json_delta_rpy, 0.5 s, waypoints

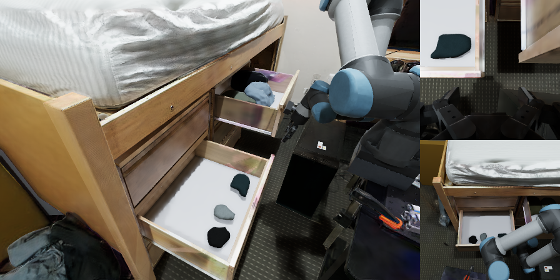R 343 -197 -594, 28 6 -96, 21 -98 0, 85. Camera 135 693 0, 49 -63 -60, -78 -62 2

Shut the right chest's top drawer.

{"arm": {"position": {"x": 41.0, "y": -108.1, "z": 72.6}, "rotation": {"roll": 1.6, "pitch": -7.0, "yaw": -0.1}}}
